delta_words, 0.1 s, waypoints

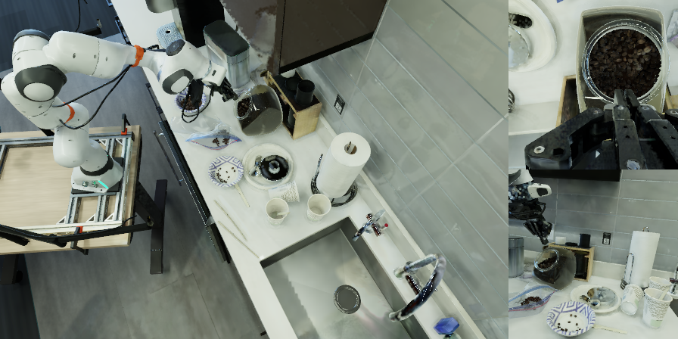R -82 1067 877, 51 85 11, -22 0 98, 6. Camera 1307, 0 89 46, 100 0 0

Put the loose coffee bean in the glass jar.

R left 14 down 1 away 5 cw 3 tipright 2 close 6
